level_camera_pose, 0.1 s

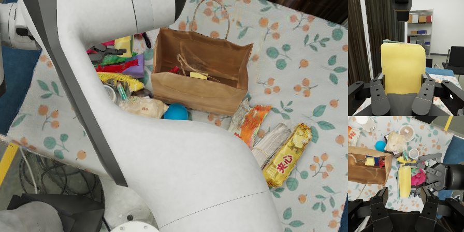R -88 704 317, -9 100 1, -100 -9 5, 56. L -107 813 319, 99 9 -5, -5 0 -100, 53. Camera 1125, 0 98 19, 100 0 0
R478676329491600501400491505056 L473703330599509495495500400053

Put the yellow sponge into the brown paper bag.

R478678329491600501400491505056 L473704330599509495495500400013
